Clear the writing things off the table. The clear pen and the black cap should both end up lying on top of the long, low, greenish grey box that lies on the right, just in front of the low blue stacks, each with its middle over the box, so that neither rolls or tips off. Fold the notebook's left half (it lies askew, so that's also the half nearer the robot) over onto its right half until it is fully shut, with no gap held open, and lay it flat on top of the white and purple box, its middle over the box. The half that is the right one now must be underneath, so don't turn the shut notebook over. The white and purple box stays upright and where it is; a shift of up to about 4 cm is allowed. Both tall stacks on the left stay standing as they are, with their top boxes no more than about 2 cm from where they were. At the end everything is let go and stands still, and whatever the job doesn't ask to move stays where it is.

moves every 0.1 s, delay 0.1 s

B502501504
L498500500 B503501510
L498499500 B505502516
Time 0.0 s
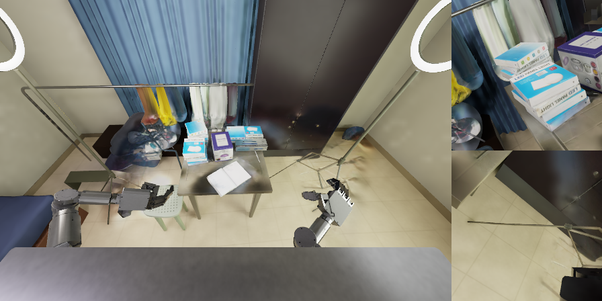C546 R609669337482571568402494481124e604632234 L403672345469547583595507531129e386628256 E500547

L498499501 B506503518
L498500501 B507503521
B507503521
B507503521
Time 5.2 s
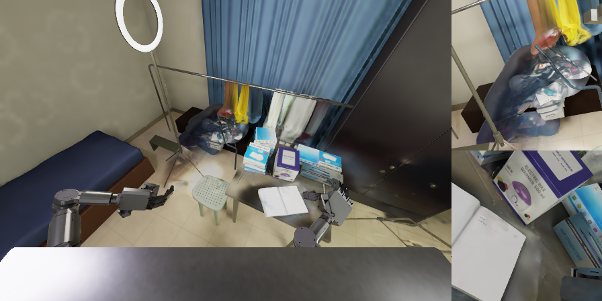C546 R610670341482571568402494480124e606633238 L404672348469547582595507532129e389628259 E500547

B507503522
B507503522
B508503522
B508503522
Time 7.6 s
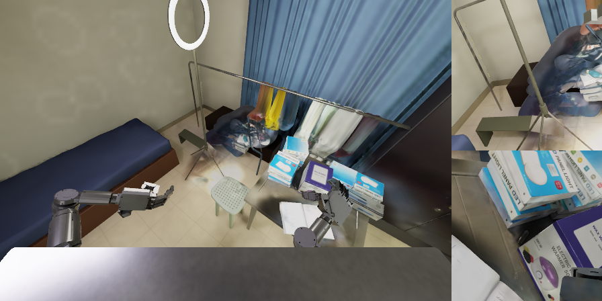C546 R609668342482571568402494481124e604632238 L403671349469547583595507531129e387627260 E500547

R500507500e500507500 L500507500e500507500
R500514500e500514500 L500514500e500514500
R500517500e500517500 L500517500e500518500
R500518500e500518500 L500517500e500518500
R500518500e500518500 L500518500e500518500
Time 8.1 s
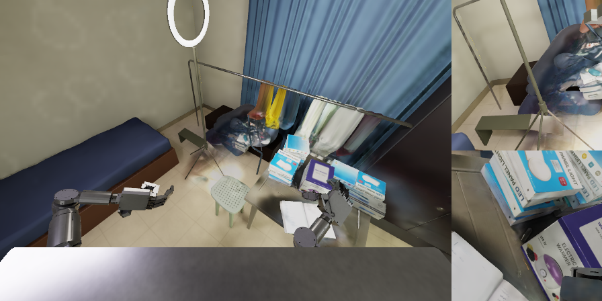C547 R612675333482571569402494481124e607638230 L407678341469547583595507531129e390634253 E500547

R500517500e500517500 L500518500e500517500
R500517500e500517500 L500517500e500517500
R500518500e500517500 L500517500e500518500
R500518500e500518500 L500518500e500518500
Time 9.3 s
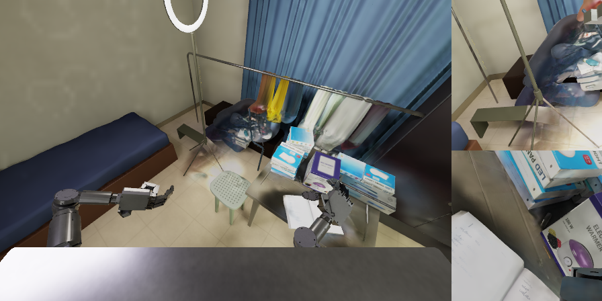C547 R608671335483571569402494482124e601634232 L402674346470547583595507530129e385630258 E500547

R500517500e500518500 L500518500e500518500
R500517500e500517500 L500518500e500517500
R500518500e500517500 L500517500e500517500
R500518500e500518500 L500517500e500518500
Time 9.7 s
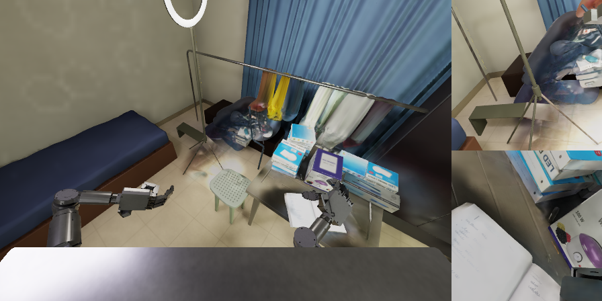C546 R611669338482571569402494481124e606632235 L405671346469547583595507531129e389627258 E500547

R500518500e500518500 L500518500e500518500
R500517500e500517500 L500518499e500518500
R500517500e500517500 L500517500e500517500
R500518500e500518500 L500518500e500517500
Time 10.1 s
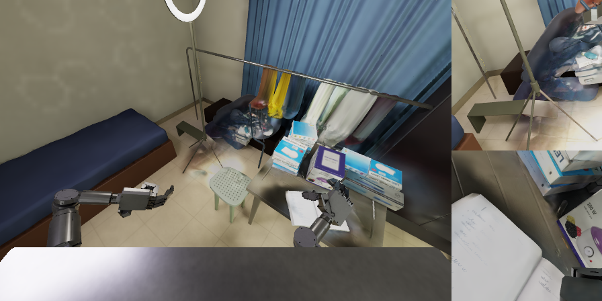C546 R610668342482571568402494480124e606632239 L404671348468547582594507532129e389627259 E500547

R500518500e500518500 L500518500e500518500
R500517500e500518500 L500518500e500518500
R500517500e500517500 L499517500e500517500
R500518500e500517500 L500517500e500517500
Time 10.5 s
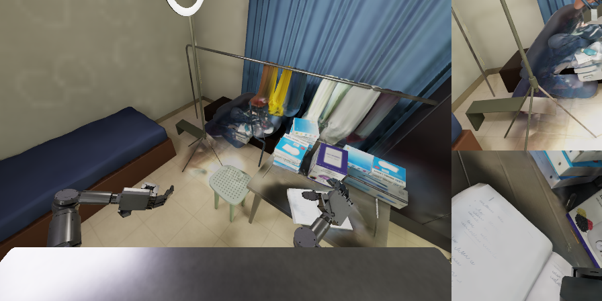C546 R615669337482571569402494481124e610632234 L409672344469547582595507532129e393628255 E500547

R500518500e500518500 L500518500e500518500
R500518500e500518500 L500518500e500518500
R500517500e500517500 L500517500e500517500
R500517500e500517500 L500517500e500517500
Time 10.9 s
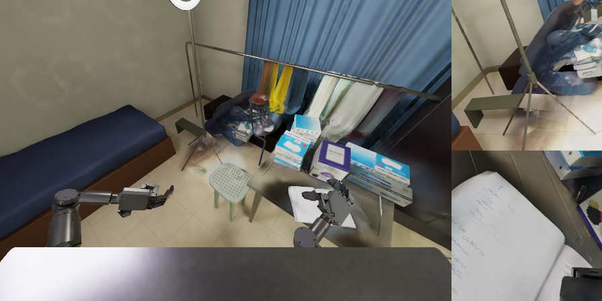C547 R609671339482571569402494481124e604634236 L403674347469547583595507531129e387630258 E500547

R500518500e500518500 L500518500e500518500
R500517500e500518500 L500518500e500518500
R500517500e500517500 L500517500e500517500
R500518501e500517500 L500518500e500517500
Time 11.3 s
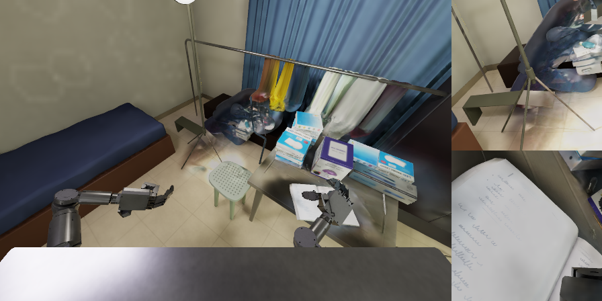C546 R611670335483571569402494481124e605633231 L405672344470547583595507531129e388629255 E500547

R500518500e500518500 L499518500e500518500
R500518500e500518500 L500518500e500518500
R500517500e500517500 L500517500e500517500
R500517500e500517500 L500517500e500517500
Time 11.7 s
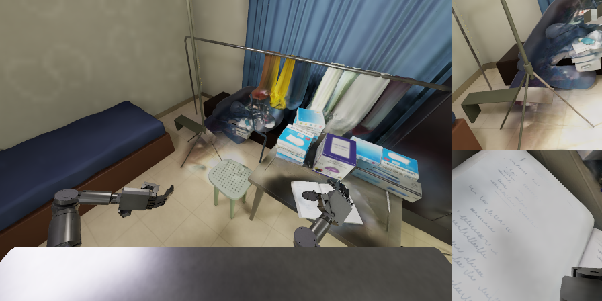C547 R612670337482571568402494481124e607633234 L406672345469547583595507531129e390628257 E500547

R500518500e500518500 L500518500e500518500
R500512500e500512500 L500512500e500512500
R500506500e500505500 L500505500e500505500
R500502500e500503500 L500502500e500503500
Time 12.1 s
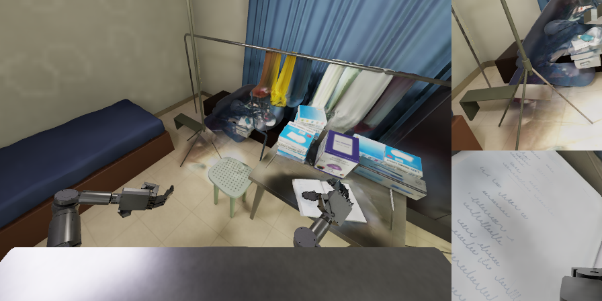C547 R612670338483571568402494481124e607633234 L406672346469547583595507531129e390628257 E500547

R500502500e500504499 L500503500e500504500
R500503500e500505499 L500503500e500505500
R500503500e501506499 L500503500e500506500
R500503500e501504500 L500503500e500504500
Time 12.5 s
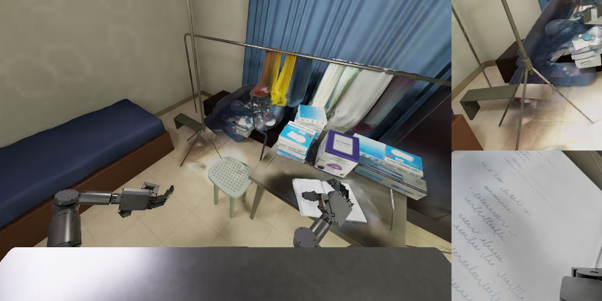C547 R613670337483571569402494481124e607633234 L406673346469547583595507531129e390628257 E500547

R500503500e500503500 L500503500e500503500
R500503500e500504500 L500503500e500504500
R500502500e501505499 L500503500e499505500
R500503500e501506499 L500503500e499506500
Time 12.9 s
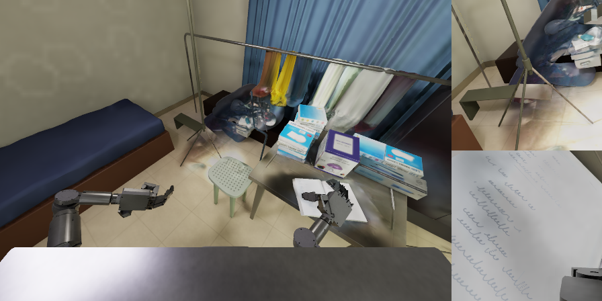C547 R613671337483571568402494481124e607633234 L406673346469547583595507531129e390628257 E500547

R500504500e500505500 L500503500e500505500
R500503500e500504500 L499502500e500504500
R500502500e501505500 L500503500e500505500
R500503500e501506499 L500503500e500506500
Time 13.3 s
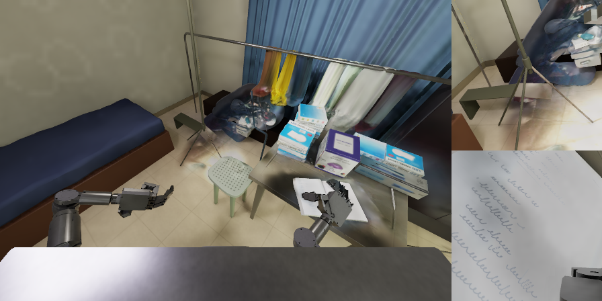C547 R611674336482571568402494480124e606636233 L405676343468547582594507532129e389631254 E500547

R499503500e500503500 L500502500e500503500
Re500501500 Le500501500
Re500501499 Le500501500
Re500501499 Le500501500
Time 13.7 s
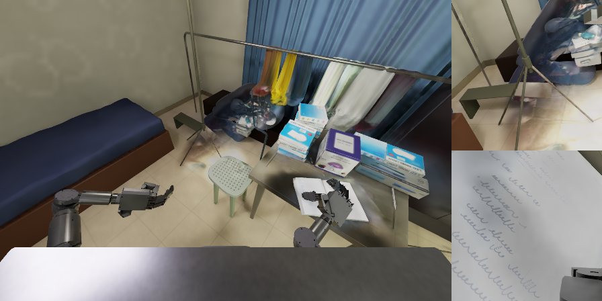C547 R611673336482571568402494480124e607635233 L405675343468547582594507532129e389631254 E500547

Re501501500 Le500501500
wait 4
R500486500
R500471500
R497479506492497500500
R493491512485494499500
R491497514483493499500
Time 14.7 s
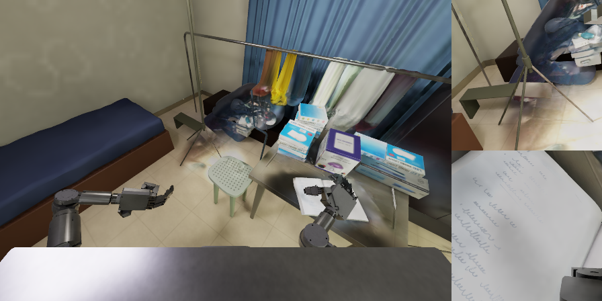C547 R610665338482577561403493479124e610635232 L405675343468547582594507532129e389631254 E500547

R491500515481493499500
R491500516481493499500
R490501516481493499500
R490501516481493499500
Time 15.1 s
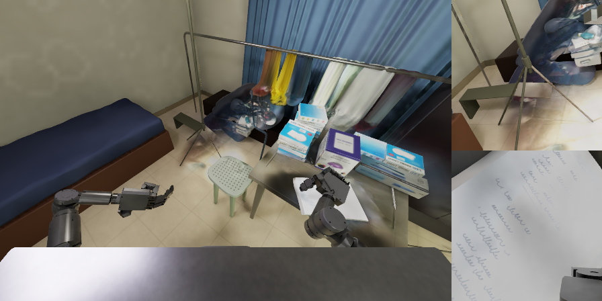C547 R606666343479592532405489471124e612634239 L405675343468547582594507532129e389631254 E500547

R490501515481493499500
R490500515481494499500
R490500516481494499500
R490501516481493500500
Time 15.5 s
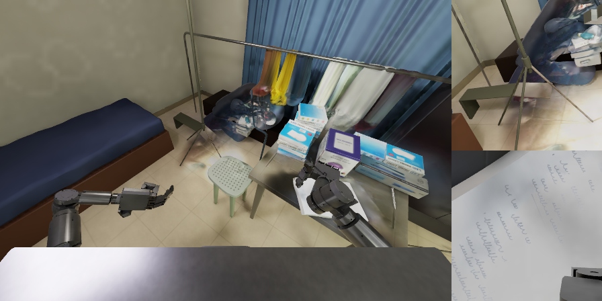C547 R603666350481598501408483466124e612631253 L405675343468547582594507532129e389631254 E500547

R490501516481493499500
R490507516487496499500
R490512516492498500500
R493515512496498500500
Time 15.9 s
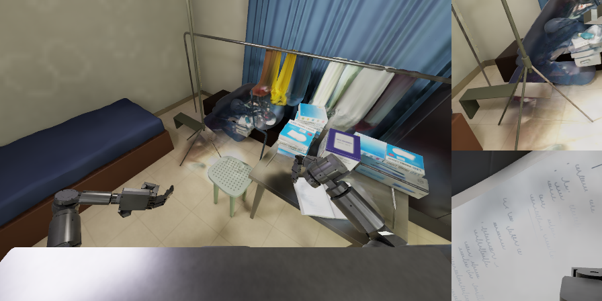C547 R599668357484596476410476464124e609625269 L404675343468547582594507532129e389631254 E500547

R493516511
R495513508
R497508504
R499503502
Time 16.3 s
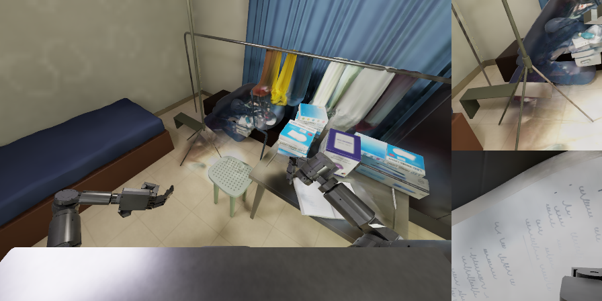C547 R597675360484595473411475463124e606624272 L405675343468547582594507532129e389631254 E500547

hold
hold
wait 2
R500502500
R500503500
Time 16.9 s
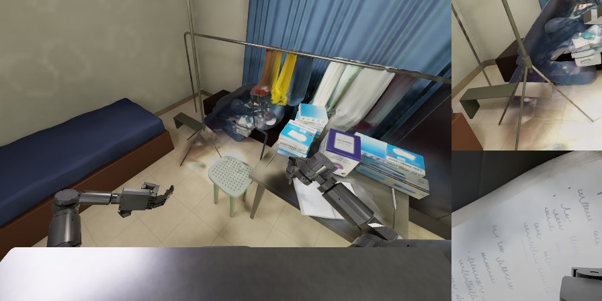C547 R597675360484595473411475463124e605624272 L405675343468547582594507532129e389631254 E500547

R500503500
R500503500
R500502500
R500502500
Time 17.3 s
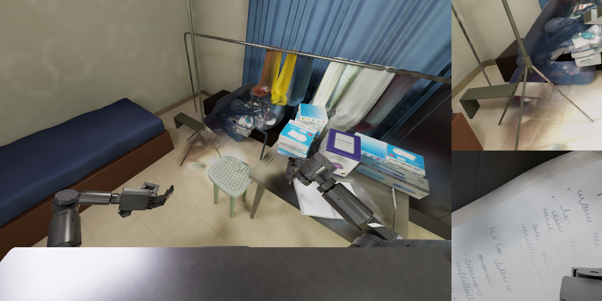C547 R597676360484595473411475463124e605624272 L405675343468547582594507532129e389631254 E500547

R500503500
R500503500
R500503500
R500502500
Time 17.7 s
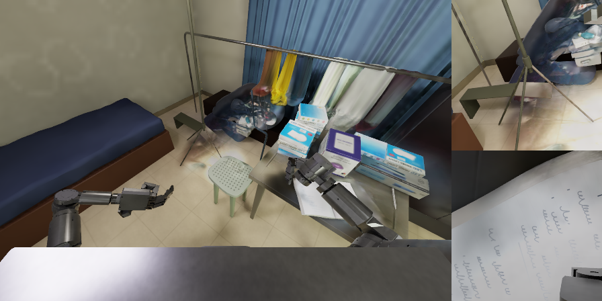C547 R597677361484595473411475463124e605624272 L405675343468547582594507532129e389631254 E500547

R500502500
R500503500
R500503500
R500503500
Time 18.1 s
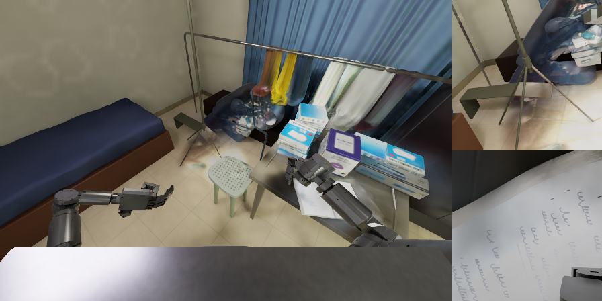C547 R597678361484595474411475463124e605624272 L405675343468547582594507532129e389631254 E500547

R500502500
R500503500
R500503500
R500502500
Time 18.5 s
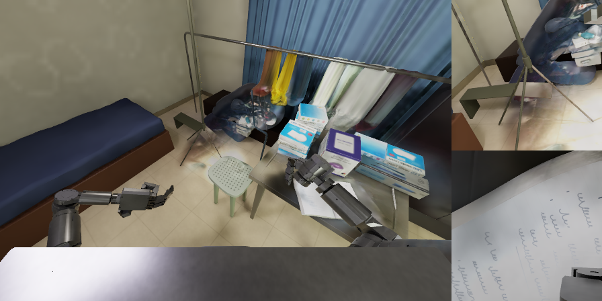C547 R597678361484595474411475463124e605624272 L405675343468547582594507532129e389631254 E500547

R500503500
R500503500
R500500500
R500500500
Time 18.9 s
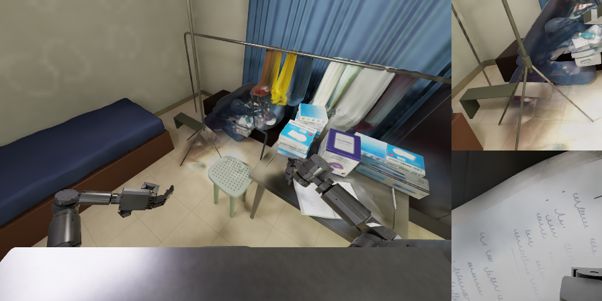C547 R597679362485595474411476463123e605624272 L405675343468547582594507532129e389631254 E500547

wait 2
R500499500
R500497500
R497498490
R494499481
R492500477
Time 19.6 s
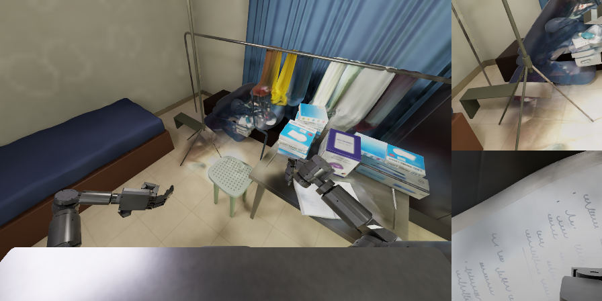C547 R595678359483595474411474463123e605625270 L405675343468547582594507532129e389631254 E500547

R491500477
R492501476
R492501475
R493501474
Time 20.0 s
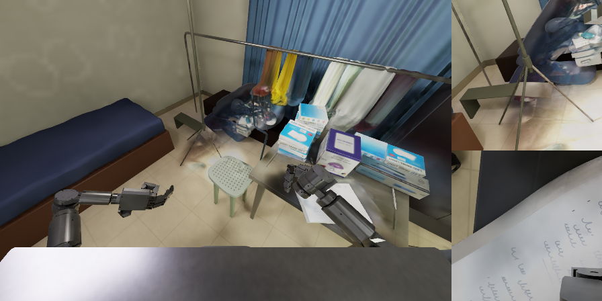C547 R592678349483595475411475463124e605629263 L405675343468547582594507532129e389631254 E500547

R494501474
R495501475
R496501474
R497501477
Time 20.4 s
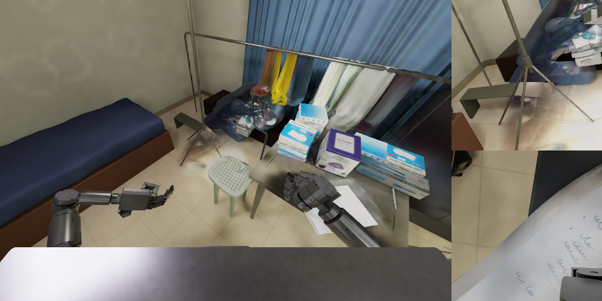C547 R589678338483595475411475463124e606632255 L405675343468547582594507532129e389631254 E500547

R498501480
R499501485
R500501490
R500487497
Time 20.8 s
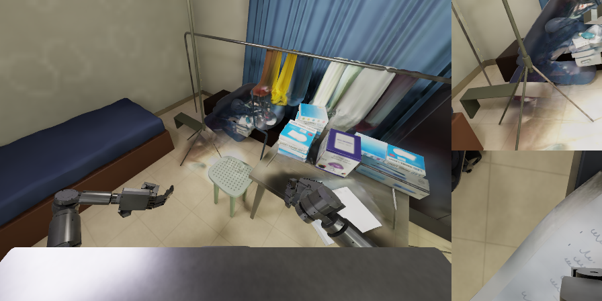C547 R588678330483595474411474463124e606633250 L405675343468547582594507532129e389631254 E500547

R499473502
R502480494505501494494
R506492484509501487494
R508500478509500484496
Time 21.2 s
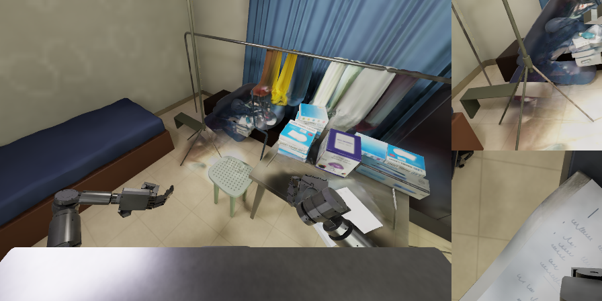C547 R589670327490597479409483462117e606634249 L404675343468547582594507532129e389631254 E500547

R509503477510500483494
R510504477511500483495e492506465
R509504477511500483493e488505461
R509504475511500483495
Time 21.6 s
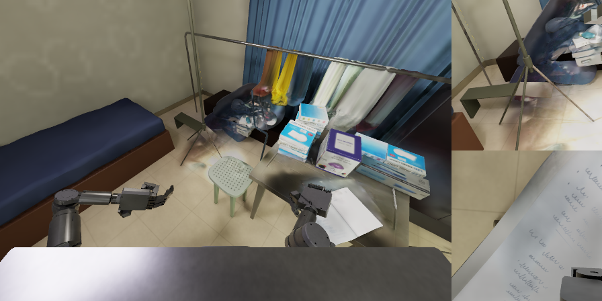C547 R593672317515599494408512462104e605636237 L405675343468547582594507532129e389631254 E500547

R509503476511500482494
R508503479509500484493e486500475
R506503482508500487500e483499474
R504502486506500490500
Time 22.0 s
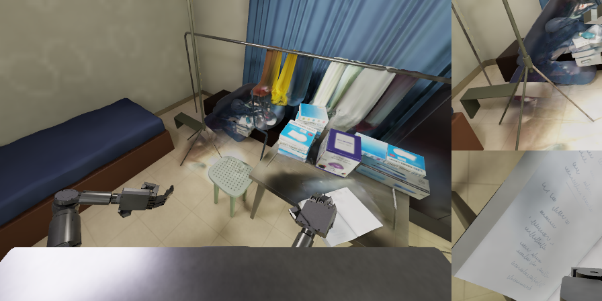C547 R596673308538592510414539466092e601636227 L405675343468547582594507532129e389631254 E500547

R503501491504500493500
R502501496502500497500
Re495499494
Re495499494
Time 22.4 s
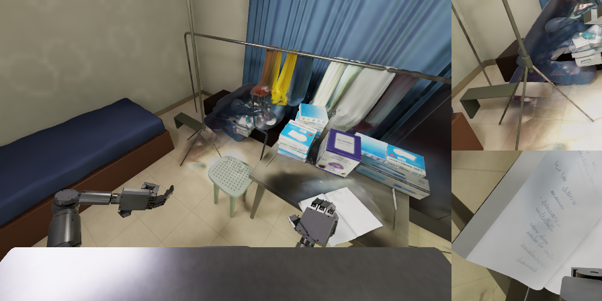C547 R597674304546588514418548468090e598636223 L405675343468547582594507532129e389631254 E500547

hold
hold
hold
R503510501502503499500
R507519502503505497500
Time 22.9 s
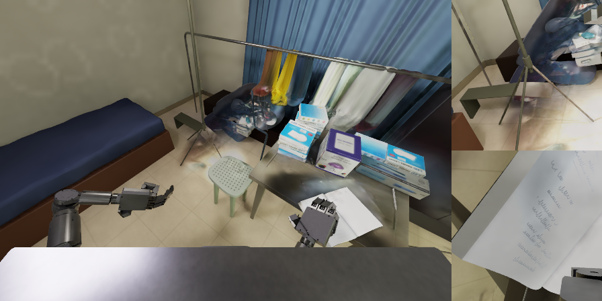C547 R597675304546588514418548469090e596635224 L405675343468547582594507532129e389631254 E500547

R511525503504506496500
R513529504505507495500
R515519504502505495500
R516507505501502497500
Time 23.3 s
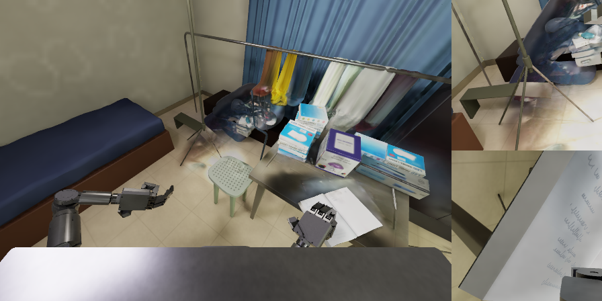C547 R602685306552584516419554479090e587635234 L404675343468547582594507532129e389631254 E500547

R516503506501501498500
R515501505e500500501
R510501503501500499500e499500497
R506501502
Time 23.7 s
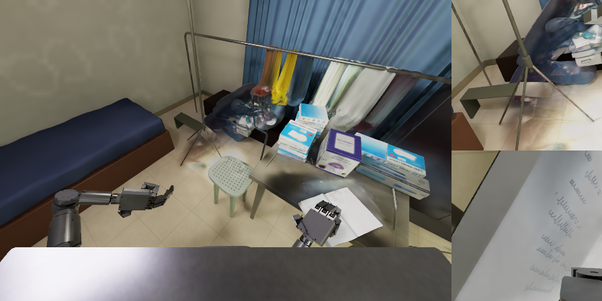C547 R609686308555582516420557481090e587634238 L405675343468547582594507532129e389631254 E500547

R501502501500500499495
R497502500500500499495
R496498501499500502492
R496495501498500505492
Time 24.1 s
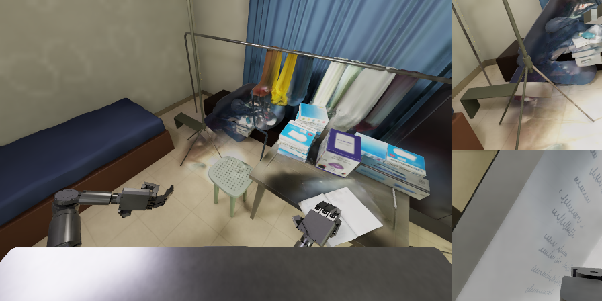C547 R609686309555582516420557481083e586634238 L405675343468547582594507532129e389631254 E500547

R499488501497500510492
R502481501496500514495
R505479502497499515492
R507480502497499514492e516498469
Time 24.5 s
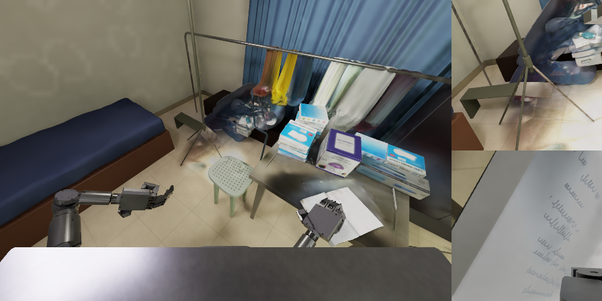C547 R609680309541590512412543480064e594635225 L405675343468547582594507532129e389631254 E500547

R510480502496500514492e513497475
R512480503496500514492
R514482504496500514492
R515482505497500514492
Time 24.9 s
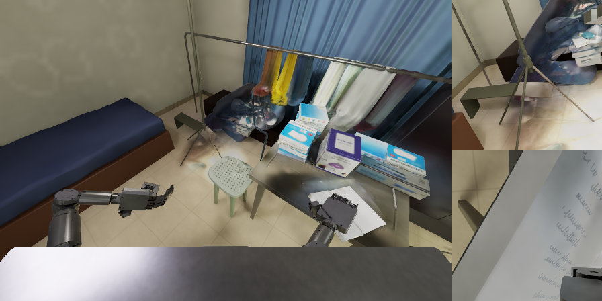C547 R614671311521597506405522477042e602634216 L405675343468547582594507532129e389631254 E500547

R517484506497500512492
R518488506497500511492
R517490506498500510492
R515492505498500509492
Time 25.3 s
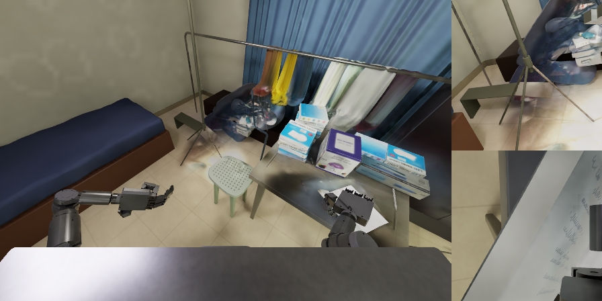C547 R621665312504600500403504476024e608633215 L405675343468547582594507532129e389631254 E500547

R511494504498500506495
R507496502499500504500
R504498501
hold
